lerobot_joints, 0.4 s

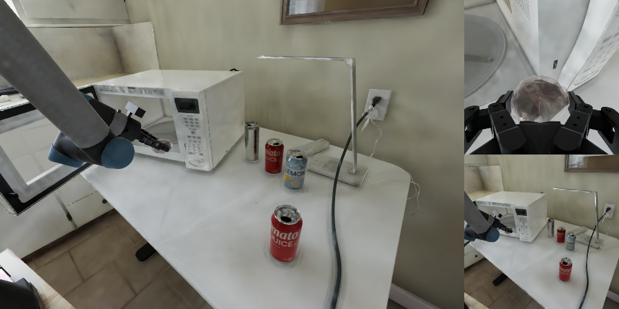R joints -164 -64 134 -202 -108 20, 515 210 119, 71 -12 -70, -19 -98 -2, 67. Camera 153 -425 455, 66 56 -50, 62 -78 -5
{"j1.pos": -163.6, "j2.pos": -64.1, "j3.pos": 133.9, "j4.pos": -202.3, "j5.pos": -108.4, "j6.pos": 20.3, "grip.pos": 79}

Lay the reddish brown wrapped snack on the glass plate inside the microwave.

{"j1.pos": -158.3, "j2.pos": -49.2, "j3.pos": 115.2, "j4.pos": -206.4, "j5.pos": -93.5, "j6.pos": 3.1, "grip.pos": 32}
